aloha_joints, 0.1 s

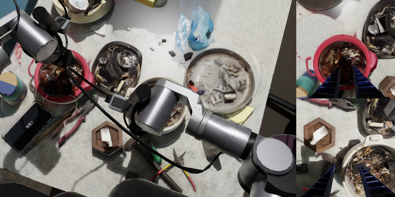R joints -82 -20 75 -84 -74 69 -96, 330 105 105, 1 30 -95, 100 -3 0, 55. L joints -50 77 -52 -86 81 68 67, 417 390 121, 17 -1 -98, -1 -100 1, 29. Camera 141 4 1126, 25 9 -96, 34 -94 0
[-0.869, 1.338, -0.900, -1.494, 1.408, 1.185, 1.173, 0.28, -1.424, -0.346, 1.307, -1.467, -1.283, 1.204, -1.674, 0.53]

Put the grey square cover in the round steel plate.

[-0.869, 1.338, -0.900, -1.494, 1.408, 1.185, 1.173, 0.28, -1.467, -0.301, 1.311, -1.340, -1.349, 1.250, -1.888, 0.54]
